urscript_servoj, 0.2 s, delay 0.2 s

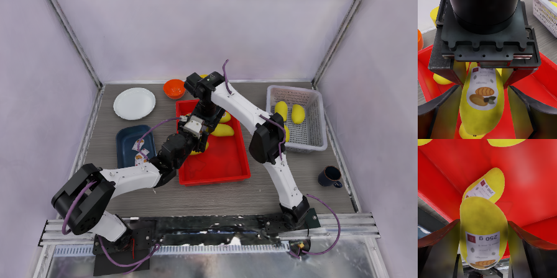R joints 36 132 134 -83 7 70, 366 -18 148, 18 0 -98, -56 -82 -10, 54. L joints -49 89 40 40 -15 3, 333 -1 181, 83 -54 -15, -56 -83 -9, 58. Camera -162 21 923, 52 -6 -85, -11 -99 0
servoj([0.6275, 2.3060, 2.3327, -1.4530, 0.1150, 1.2304]) # right
rq_move(98) # right
servoj([-0.8488, 1.5463, 0.7007, 0.6975, -0.2674, 0.0547]) # left
rq_move(87) # left

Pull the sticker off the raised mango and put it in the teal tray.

servoj([0.6287, 2.3060, 2.3327, -1.4530, 0.1179, 1.2304]) # right
rq_move(213) # right
servoj([-0.8511, 1.5447, 0.6978, 0.6847, -0.2713, 0.0567]) # left
